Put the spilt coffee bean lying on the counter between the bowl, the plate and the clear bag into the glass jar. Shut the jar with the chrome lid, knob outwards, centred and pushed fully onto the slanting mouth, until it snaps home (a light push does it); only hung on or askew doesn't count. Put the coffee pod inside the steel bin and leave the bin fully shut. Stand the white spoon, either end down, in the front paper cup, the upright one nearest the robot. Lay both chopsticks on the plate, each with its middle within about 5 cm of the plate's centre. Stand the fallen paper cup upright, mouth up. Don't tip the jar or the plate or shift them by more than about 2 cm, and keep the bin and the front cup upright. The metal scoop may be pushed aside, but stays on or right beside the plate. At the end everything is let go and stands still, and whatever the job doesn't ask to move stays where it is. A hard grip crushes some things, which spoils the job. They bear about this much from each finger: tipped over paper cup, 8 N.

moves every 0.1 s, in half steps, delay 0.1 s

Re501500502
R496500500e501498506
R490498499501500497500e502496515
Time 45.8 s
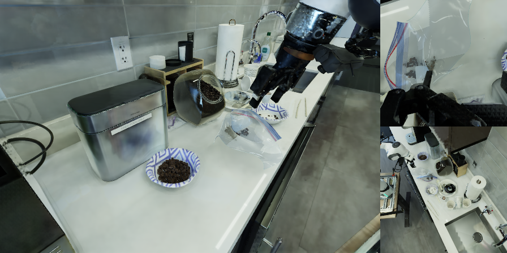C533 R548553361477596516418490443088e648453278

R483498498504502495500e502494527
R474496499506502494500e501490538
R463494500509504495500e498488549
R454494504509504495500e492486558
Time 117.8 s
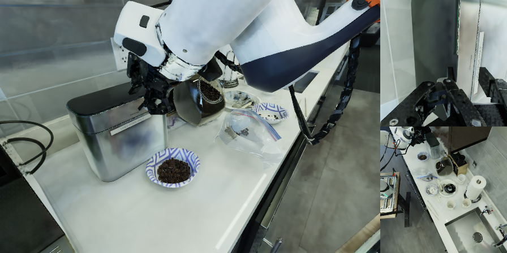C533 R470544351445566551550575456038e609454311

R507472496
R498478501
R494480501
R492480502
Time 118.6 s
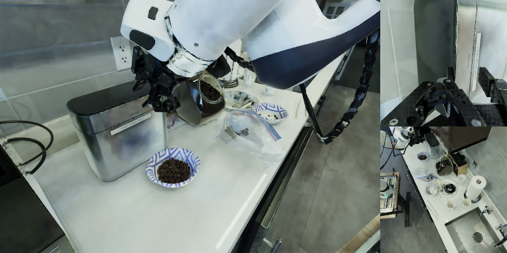C533 R472541350445565552548576456038e612453309

R494496501
R494500501
R496502500
R496504500
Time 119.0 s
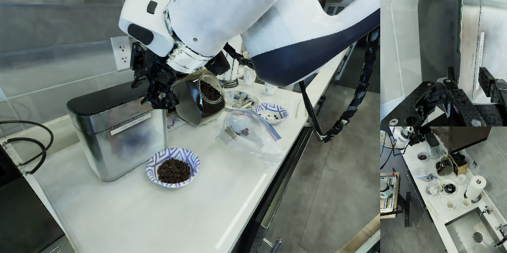C533 R472540350444565552547576456038e612452308

R496504500
R497504499
R497504499
R497504499
R497504499
R497504499
R497502499
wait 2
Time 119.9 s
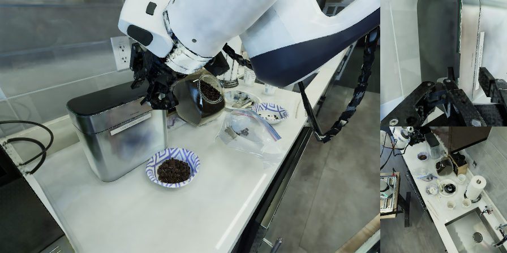C533 R472540350444565552547576456038e612453309

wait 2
R517502509498500497506
R533506518494500494506
R578512543489498488500
R621516567483498482500
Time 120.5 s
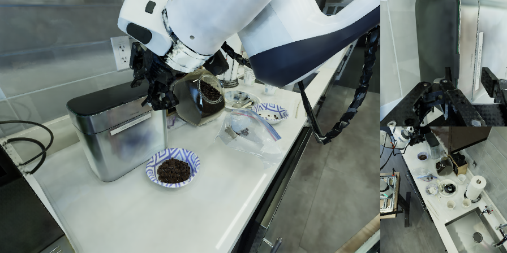C533 R472541351446567550548574453045e612452309

R663516587481498479500
R683512591481498479500
R648502561488498484500
R652504551488496484500
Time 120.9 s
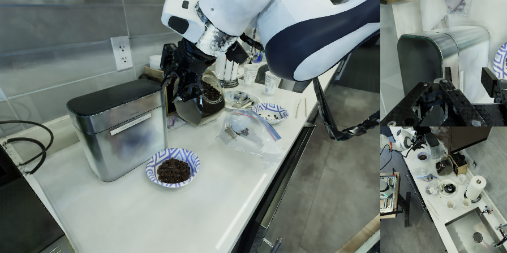C533 R490545365453578541555562445045e619451307

R657510548485494481500
R675518561480494477500
R690520571476496474500
R686522575473496474500
